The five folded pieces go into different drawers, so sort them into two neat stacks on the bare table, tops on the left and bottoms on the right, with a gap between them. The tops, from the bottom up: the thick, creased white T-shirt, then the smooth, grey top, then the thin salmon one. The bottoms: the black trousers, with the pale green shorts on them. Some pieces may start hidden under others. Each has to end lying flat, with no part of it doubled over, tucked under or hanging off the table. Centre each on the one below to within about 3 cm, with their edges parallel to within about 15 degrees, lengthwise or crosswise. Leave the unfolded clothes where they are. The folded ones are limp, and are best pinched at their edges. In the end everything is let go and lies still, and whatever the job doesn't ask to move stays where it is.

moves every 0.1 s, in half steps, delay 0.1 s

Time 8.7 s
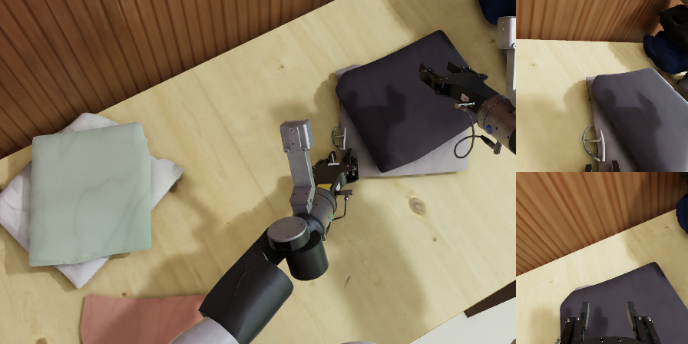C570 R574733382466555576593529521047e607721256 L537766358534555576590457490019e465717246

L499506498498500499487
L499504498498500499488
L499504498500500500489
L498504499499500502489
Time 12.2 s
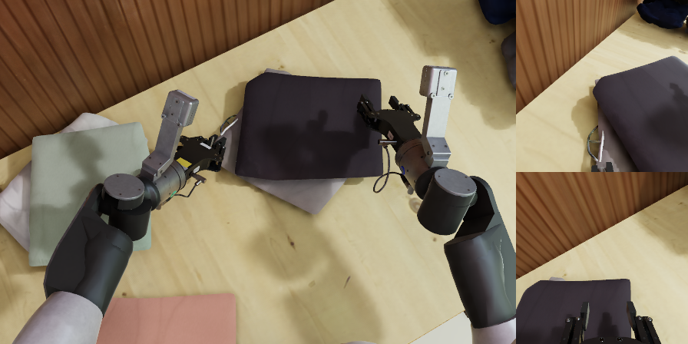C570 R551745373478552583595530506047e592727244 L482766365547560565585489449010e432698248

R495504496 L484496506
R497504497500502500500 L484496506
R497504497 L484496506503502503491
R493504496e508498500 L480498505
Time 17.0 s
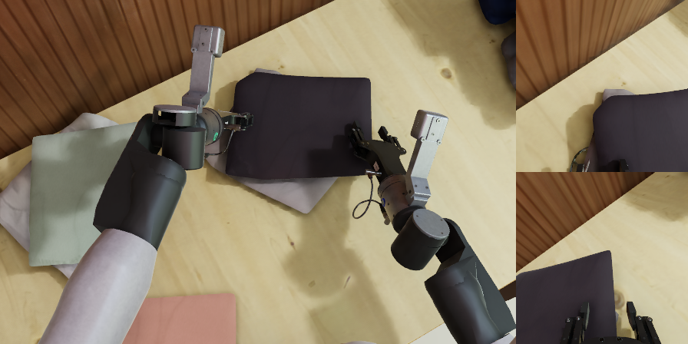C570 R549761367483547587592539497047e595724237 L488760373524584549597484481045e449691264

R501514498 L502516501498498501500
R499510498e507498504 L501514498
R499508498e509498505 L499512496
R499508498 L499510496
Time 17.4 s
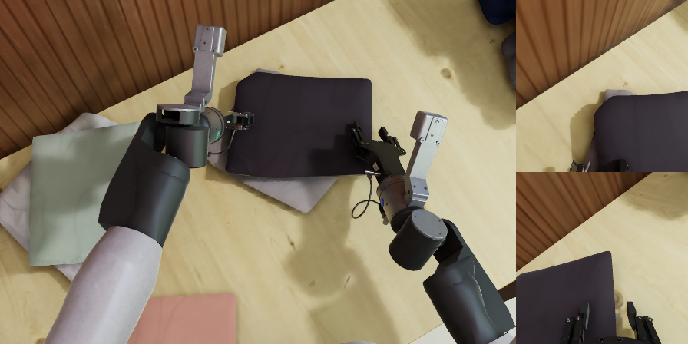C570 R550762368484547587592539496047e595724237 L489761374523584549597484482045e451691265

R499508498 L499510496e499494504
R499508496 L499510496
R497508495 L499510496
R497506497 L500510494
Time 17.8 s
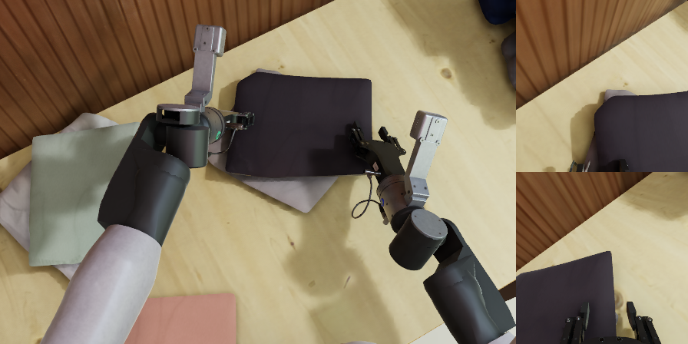C570 R550762368484547587592539496047e596724238 L489761374523584549597484482045e450690266

R499506498 L500510494
R499506498 L500510494
R497506497 L500510494
R497506497 L500510494
R499506498 L499510496
R499506498 L499510496
R497506497 L500510494
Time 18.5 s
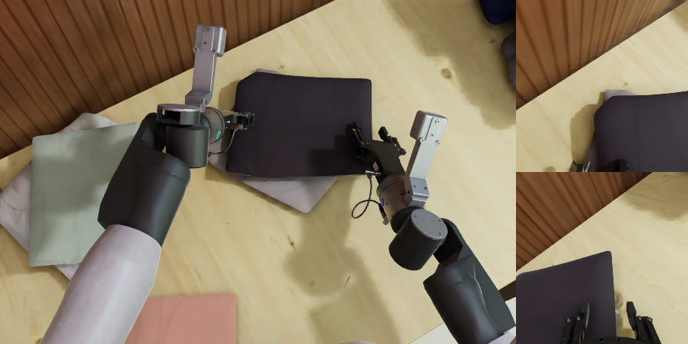C570 R550762368484547587592539496047e596724238 L489761374523584549597484482045e450690266

R497506497 L500510494
R499506498 L500510494
R499506498 L500510494
R497506497 L500510494
R497506497500500500460 L500510494498500501460
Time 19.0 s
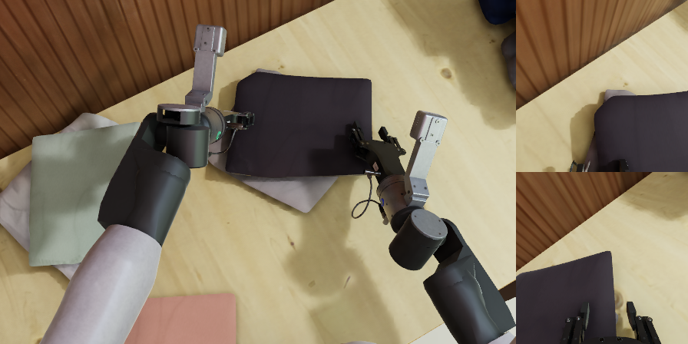C570 R550762368484547587592539496047e596724238 L489761374523584549597484482045e450690266

R499506498500500500460 L500510494498500501460
R505510495496500499467 L488512497498498501468
R505512495496500499473 L489512495498498501487
R505510495496500499475 L491510495498498501490
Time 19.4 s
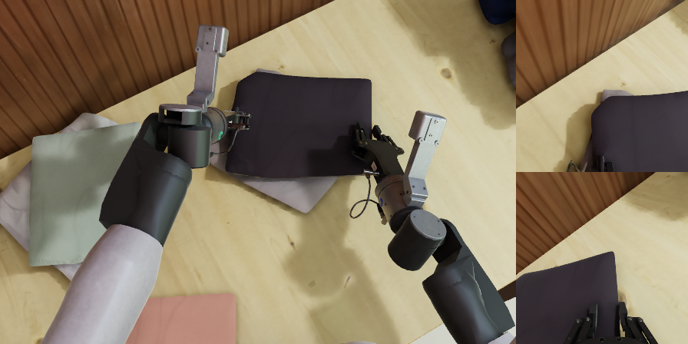C570 R549762368483546587592540496026e596724238 L490761374523584549597483482010e451690266

R505510495499500498476 L491510495498498501490
R505510495499500498476 L491510495498498501490
R503510497 L491510495
R503510497 L491510495
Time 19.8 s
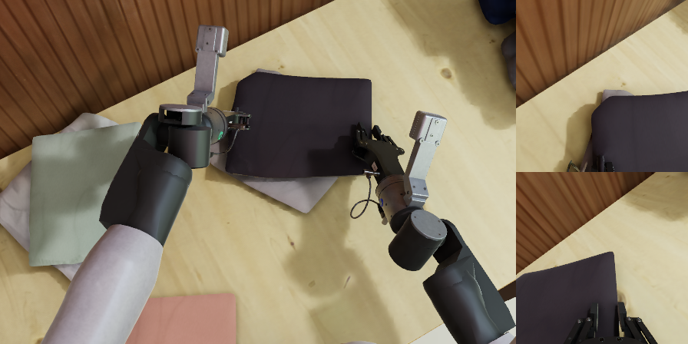C570 R549762368483546587592540496024e596724238 L490761374523584549597484482010e451690266

R503510497 L491510495
R503510497 L491510495
R503510497 L491510495
R503510497 L491510495
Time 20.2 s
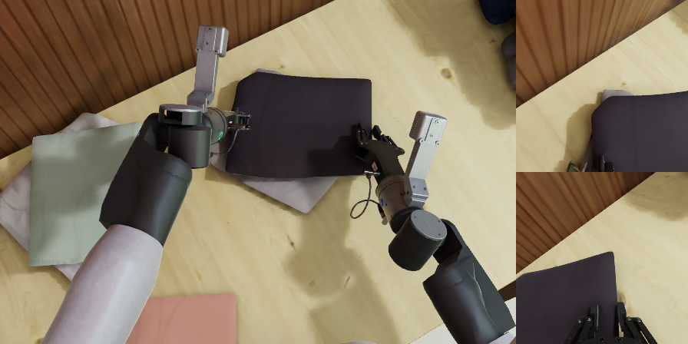C570 R549762368484546587592540496023e596724238 L490761374523584549597484482010e451690266

R503510497 L491510495
R503510497 L491510495
R503510497 L491510495
R503510497 L491510495
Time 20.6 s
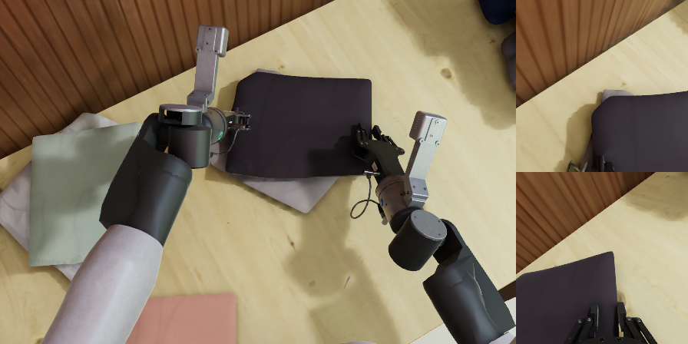C570 R549762368484546587592540496023e596724238 L490761374523584549597484482010e451690266

R503510497 L491510495
R505506497496500493514 L491510495
R507500498495498486514 L491510495
R509496498495498480511 L491510495
R504490499498496479500 L491510495
R502494501499496481500 L491510495
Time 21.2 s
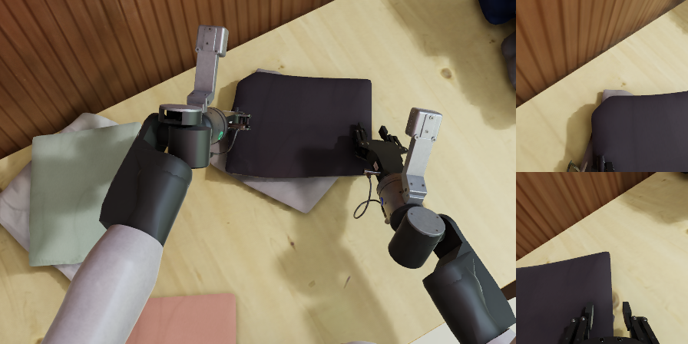C570 R551762367488550586595529496036e597724239 L490761374523584549597484482010e451690266

R501498502498496483500 L491510495
R501498502500498492500 L491510495
L491510495
L491510495
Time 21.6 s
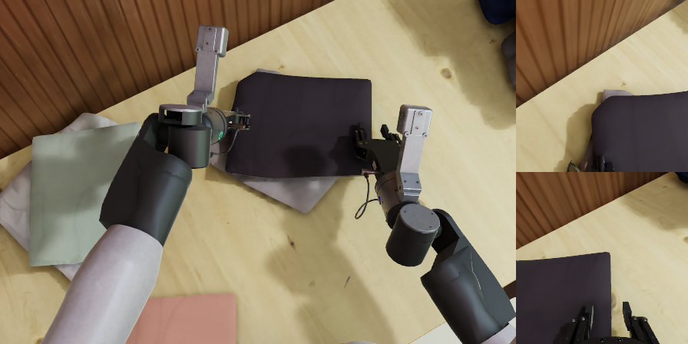C570 R551761367491551585598521498036e598724241 L490761374523584549597484482010e451690266

L493510496
L493510496
L491510495
L493508496
L493508496
R500500500500500500464 L493508496
R500500500500500500464 L493508496
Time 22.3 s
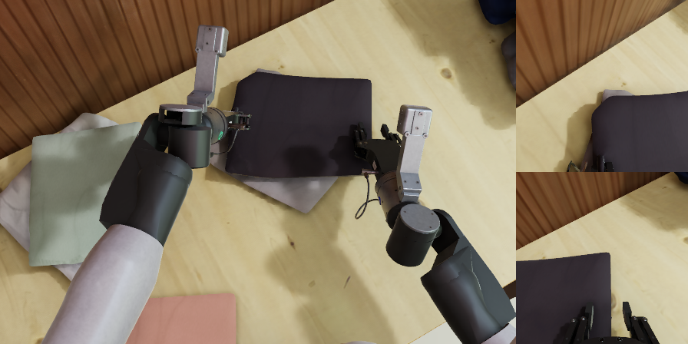C570 R551761367491551586598521498030e598724241 L490761374523584549597484482010e451690266

R502502501498500499478 L491510495
R504502501499502498491 L491510495
R502500501500502500491 L491510495
R502500501500502500491 L491510495
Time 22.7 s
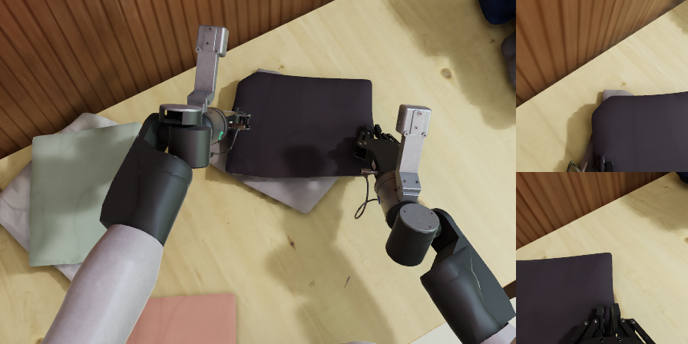C570 R550761367490551585598521498010e598724241 L490761374523584549597483482010e451690266

L491510495
L491510495
L491510495
L491510495
L491510495
L491510495
L491510495
L491510495
R496480501 L497486495498500499490
R491458502501500502491 L504464495497500495490
R484428504504500507491 L509436498500498492490
R480410505503498511491 L516416500501498488490
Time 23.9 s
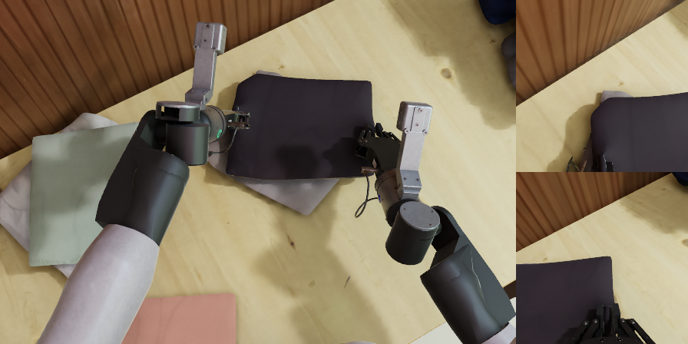C570 R550757367491552585598521497010e598724241 L490757372525584548597481483010e449690265

R495410496503496511491 L530414489502498484490
R511416491505494512491 L534420480502494484490
R534446480504490509491 L543450464502490484490e473520476
R546468475504488507491 L549472455502490484490e475526470
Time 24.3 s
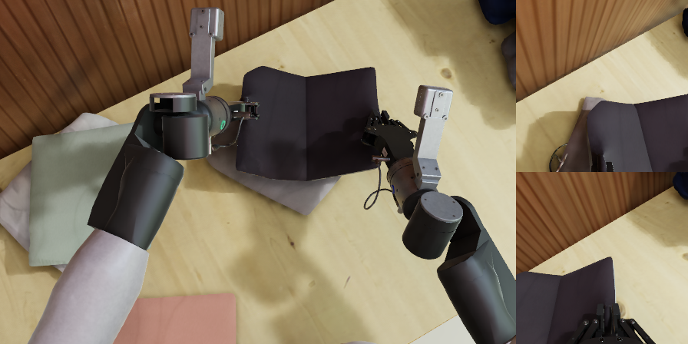C570 R551742365484550585596528501010e599723239 L496742369531582549595471487010e445692262

R546486475503492505491 L541488455503492490490
R546490475501492502492 L546494454503492490490
R549494472501490502492 L550498452501490488490
R553496471502488501492 L555500449499490487490
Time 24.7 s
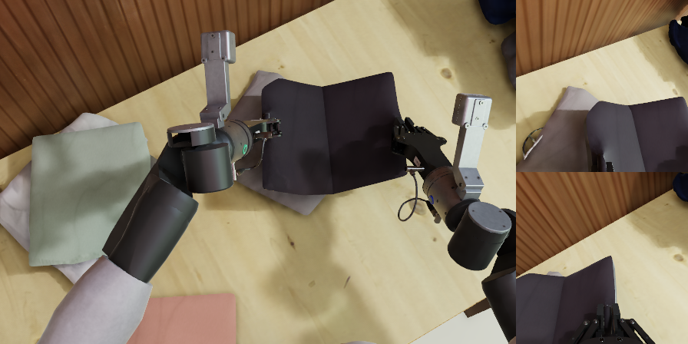C570 R560740360476549584594532508009e607715231 L505740359534578552593464494010e443698257

R536498481502492501492 L536498466500494492490
R536496481502494501492e514470471 L536496466502494492490
R542494476502490501492e515464467 L543498458500490492490
R552500470501490498492 L556500447501488490490e510526480
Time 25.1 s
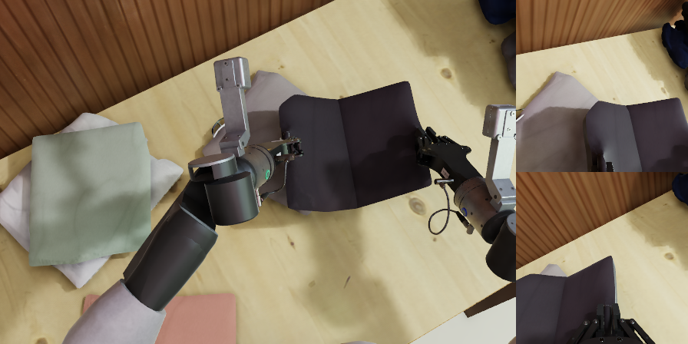C570 R568739355470548582593533515009e613707224 L513740351535576554591459499010e444704252

R536502481 L539498465502494494490e503512488
R534502480501494498492 L534502466501494496490
R539498478502490499492 L543504458499490496490
R551506472500490494492 L558504447500490494490
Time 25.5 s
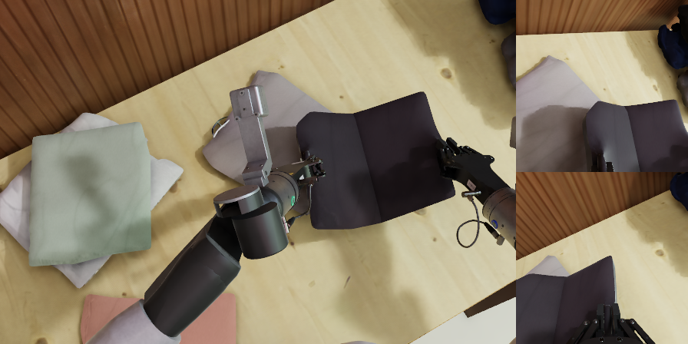C570 R576740351465548580592532521009e616700219 L521741343534575557589455506010e446709249

R534502482501494496492 L540500467500496494490
R531508484501494496492 L538508467499496496490
R535512478504490495492 L542516460501492496490e513512491
R547522473502490492492 L555520449500492494490e517514490
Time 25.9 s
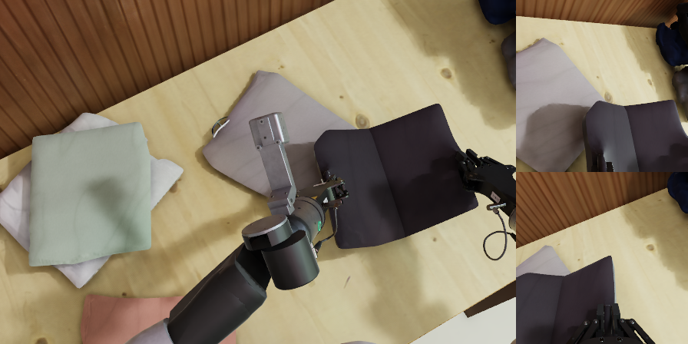C570 R583741347462549579592530526009e618694216 L528742336533574559588453510010e450713246

R528512483502494494492 L534512468
R525522486502494492492 L530522473499496498490
R526534486505490491492 L531538469499494498490
R532548480501492490492 L536548460497494497490
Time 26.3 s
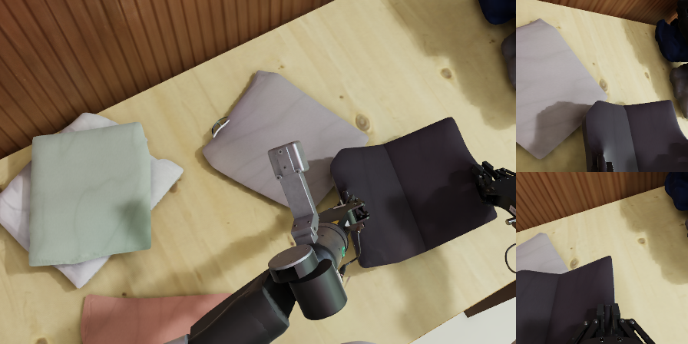C570 R591747342461550577592523532009e620689214 L537747328532573560586450515010e453716243

R523546485502494492492 L522550471
R516544494504496493492 L513548481e499508487
R509538498504496495492 L504544486498498499490
R502528499503496497492 L503534488
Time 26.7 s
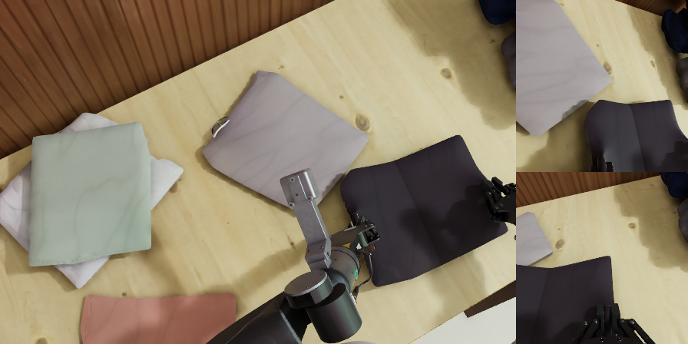C570 R598757340462552577592516535009e621689215 L541757323531573560585449517010e455719240

R496518499 L502522492
R493514502 L499518496
R493512504502496501492 L499518498
R493512502 L499518498
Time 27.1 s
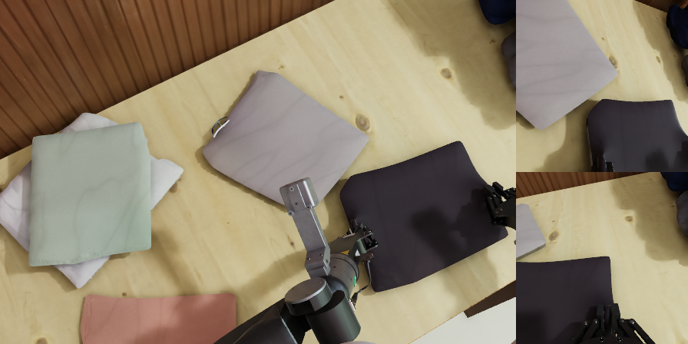C570 R600761339463552577593514535009e621691216 L541761321531573560584449518010e455720238

R493512502502498499492e491514502 L499516498
R495512503e491514502 L495518496498498499490
R497510503 L493520496
R499510502 L493520496
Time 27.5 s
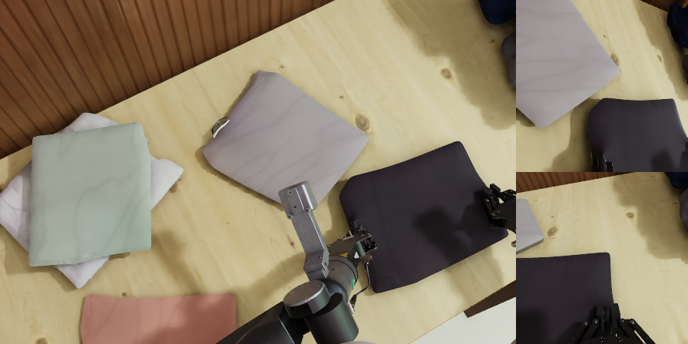C570 R600764339463552577592513536009e620692217 L541763321532573561584448518010e455720237

R499504502 L492516498
L492512498
L492510498
L492510498
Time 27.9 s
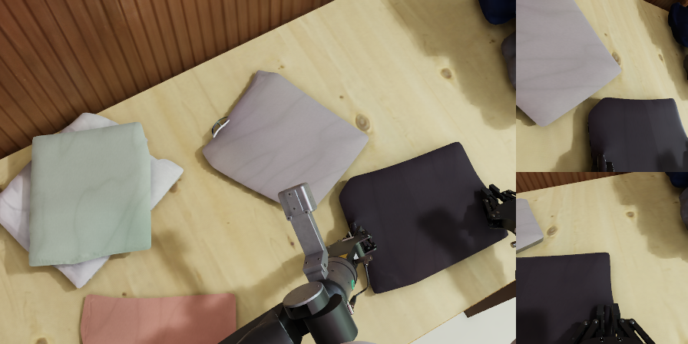C570 R600765340462552577592513536009e620693217 L541764321532573561584448518010e455720237

L492510498
L492510498
L492510498
L492510498
R499500502501500498520 L492510498498500501518
R499500502501500498520 L492510498498500501518
R496500501500498500515 L494506500499500502514
R494498500 L501496502
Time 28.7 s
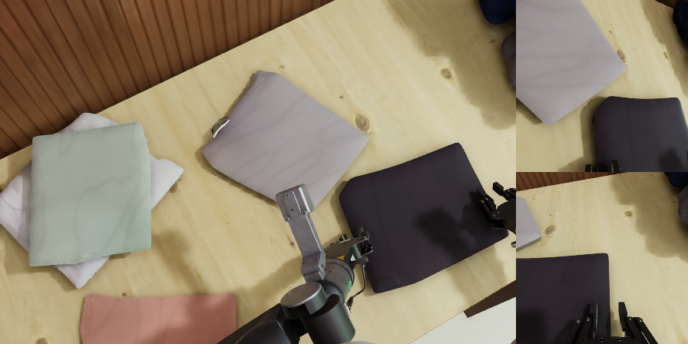C570 R600765340463552577592512536027e620693217 L540766320531574560584449519026e454720237

R496498501 L502496501
R496498501 L502496501
R496498501 L502496501
hold
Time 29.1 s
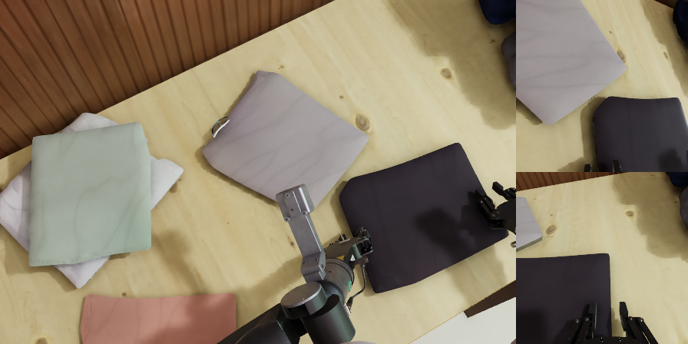C570 R600765340463552577592512537028e620693217 L540766320531574560584449518027e454720237

hold
hold
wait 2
R498480501497498503518 L500480500498506501519
R494460500492494508518 L498460501495510503519
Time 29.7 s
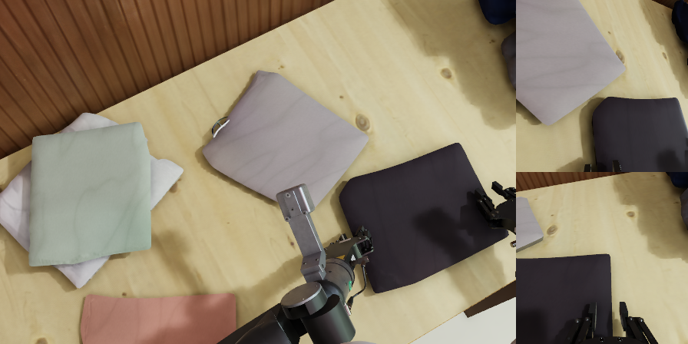C570 R599765340462552576592513537031e621693218 L540765320532574559584449518031e454720237

R479448501492494508511 L479446509496512505511
R463448500490494508500 L462446510498512506500
R444464499492494508500 L444460514498510506500
R435478501495494505500 L436474514499508504500
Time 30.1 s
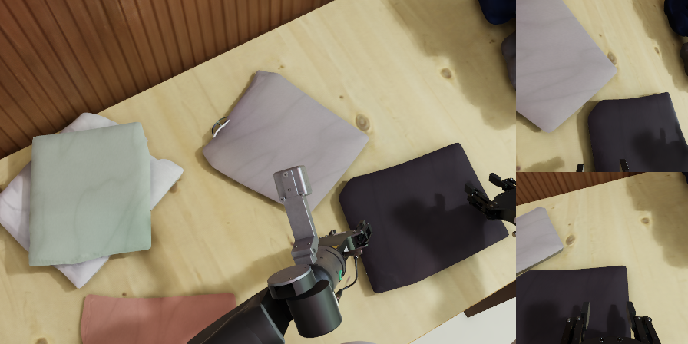C570 R593755340455555570589522540045e623689218 L536757320535577553587453511045e449716240

R436488499495496505500 L436484514499506504500
R433490503495496505500 L435490511499506504500
R429494501494496507500 L433492511499506504500
R423494502496496507500e489530511 L428494512496506505500
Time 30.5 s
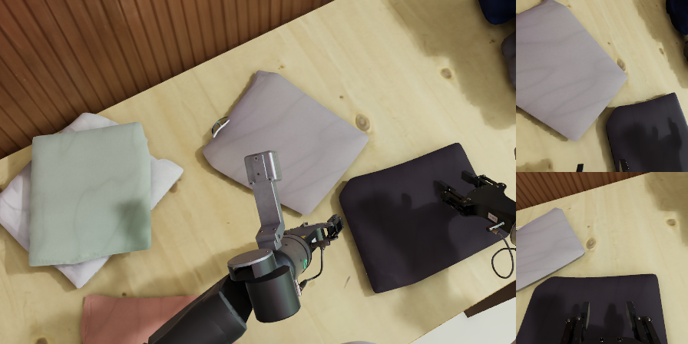C570 R580753340451557566587527541045e623691219 L524754322536579550589455506045e440712239

R451496503e488524505 L454496510
R451494503497500503500 L451494512501502504500
R439498502495500503500 L442498509499504504500
R423494502496496507500 L426496513498504506500
